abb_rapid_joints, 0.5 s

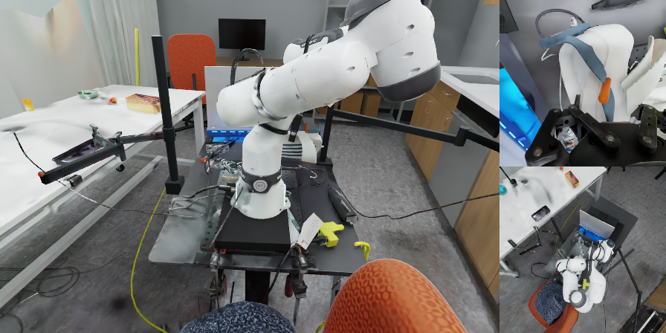R joints -143 -63 -74 -162 -52 104 -65, -110 -248 140, 19 16 -97, 17 97 19, 79. Camera 2 737 563, 4 -87 -48, -100 -5 1
MoveAbsJ [-142.9,-63.2,-74.2,-161.6,-52.4,104.5,-65.2], vmax, fine, tool0;
g_MoveTo 78.9;

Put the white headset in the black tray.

MoveAbsJ [-142.6,-63.2,-73.2,-160.7,-51.6,103.6,-65.3], vmax, fine, tool0;
g_MoveTo 38.9;
